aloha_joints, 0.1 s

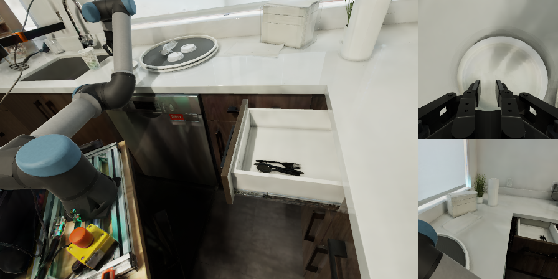R joints -185 6 -49 -44 -80 -17, 809 113 54, -4 18 -98, 21 -96 -18, 23. Camera -351 -446 420, 73 10 -67, -1 -99 -16
[-3.220, 0.100, -0.848, -0.771, -1.398, -0.300, 0.27]

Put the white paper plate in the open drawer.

[-3.218, 0.105, -0.858, -0.767, -1.401, -0.298, 0.27]
